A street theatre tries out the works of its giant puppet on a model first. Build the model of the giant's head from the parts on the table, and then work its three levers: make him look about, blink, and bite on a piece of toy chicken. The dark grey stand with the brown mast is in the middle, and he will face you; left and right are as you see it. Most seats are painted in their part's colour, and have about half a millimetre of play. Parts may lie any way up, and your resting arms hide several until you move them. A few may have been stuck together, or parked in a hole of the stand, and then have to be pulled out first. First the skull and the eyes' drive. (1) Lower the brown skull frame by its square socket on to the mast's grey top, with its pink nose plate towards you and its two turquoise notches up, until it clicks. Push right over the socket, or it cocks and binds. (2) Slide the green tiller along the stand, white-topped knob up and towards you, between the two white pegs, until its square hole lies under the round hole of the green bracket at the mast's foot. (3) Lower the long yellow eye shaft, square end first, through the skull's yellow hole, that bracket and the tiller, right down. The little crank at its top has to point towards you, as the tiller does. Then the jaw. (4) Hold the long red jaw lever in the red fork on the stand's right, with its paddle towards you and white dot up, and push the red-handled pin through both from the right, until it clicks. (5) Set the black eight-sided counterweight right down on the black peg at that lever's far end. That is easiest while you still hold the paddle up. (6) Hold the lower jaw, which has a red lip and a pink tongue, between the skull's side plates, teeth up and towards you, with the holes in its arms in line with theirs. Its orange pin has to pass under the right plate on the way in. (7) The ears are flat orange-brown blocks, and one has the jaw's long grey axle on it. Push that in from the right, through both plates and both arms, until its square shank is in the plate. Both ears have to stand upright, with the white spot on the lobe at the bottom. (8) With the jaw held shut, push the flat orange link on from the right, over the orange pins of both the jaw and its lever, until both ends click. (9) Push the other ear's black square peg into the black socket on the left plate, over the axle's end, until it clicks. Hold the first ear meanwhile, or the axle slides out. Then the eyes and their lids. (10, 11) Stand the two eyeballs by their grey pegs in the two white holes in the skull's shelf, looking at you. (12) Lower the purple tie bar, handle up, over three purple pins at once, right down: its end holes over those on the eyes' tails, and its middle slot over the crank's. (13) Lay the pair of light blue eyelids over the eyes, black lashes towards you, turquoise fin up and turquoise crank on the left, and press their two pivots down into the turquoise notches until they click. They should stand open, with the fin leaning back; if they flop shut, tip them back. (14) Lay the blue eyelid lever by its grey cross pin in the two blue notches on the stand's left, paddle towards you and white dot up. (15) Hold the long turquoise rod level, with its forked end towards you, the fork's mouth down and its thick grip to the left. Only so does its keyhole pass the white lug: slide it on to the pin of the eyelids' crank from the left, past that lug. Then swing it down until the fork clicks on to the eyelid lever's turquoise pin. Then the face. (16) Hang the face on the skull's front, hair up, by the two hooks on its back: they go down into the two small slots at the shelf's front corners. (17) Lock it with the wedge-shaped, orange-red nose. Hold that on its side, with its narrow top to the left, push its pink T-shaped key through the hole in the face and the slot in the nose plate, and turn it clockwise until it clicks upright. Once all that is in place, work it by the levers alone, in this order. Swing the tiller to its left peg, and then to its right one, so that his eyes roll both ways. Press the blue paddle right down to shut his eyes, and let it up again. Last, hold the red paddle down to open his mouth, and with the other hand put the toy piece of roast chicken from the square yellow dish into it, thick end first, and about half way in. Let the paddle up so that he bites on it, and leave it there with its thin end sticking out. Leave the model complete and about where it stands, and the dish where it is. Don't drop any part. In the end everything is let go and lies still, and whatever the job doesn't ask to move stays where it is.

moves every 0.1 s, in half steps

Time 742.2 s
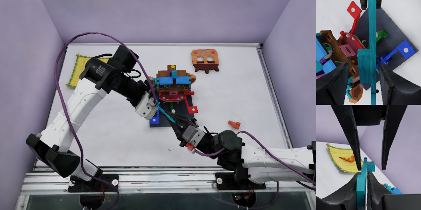C561 R502660334418470548557449565006 L496666348573567490443553437036

L512526498
L509520501
L505520502
L504520501
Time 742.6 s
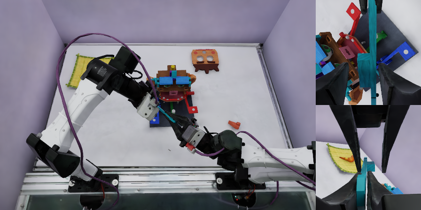C561 R502660334418470548557449565006 L497667348573567490443553437036

L504520501
L504520501
L503518501
L501510502
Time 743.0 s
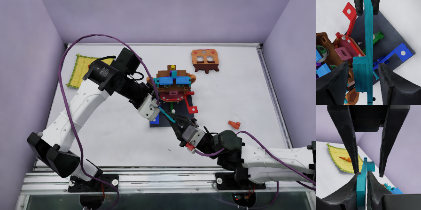C561 R502660334418470548557449565006 L497669348573568489443551435036

L501504502
hold
L500500500500500500464
L500500500500502500464
